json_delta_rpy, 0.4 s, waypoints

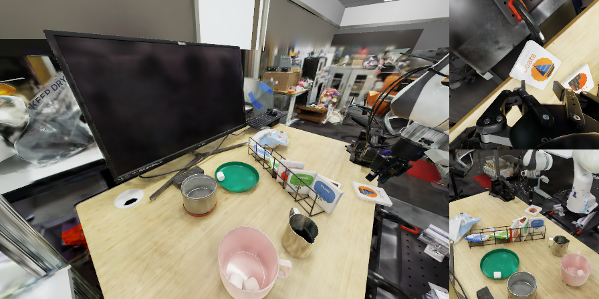R 245 -203 55, 22 19 -96, 62 73 29, 58. Camera 356 515 444, 58 -63 -51, -73 -68 1

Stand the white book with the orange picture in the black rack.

{"arm": {"position": {"x": -38.8, "y": -7.1, "z": 7.9}, "rotation": {"roll": 14.8, "pitch": -13.0, "yaw": -12.1}}}
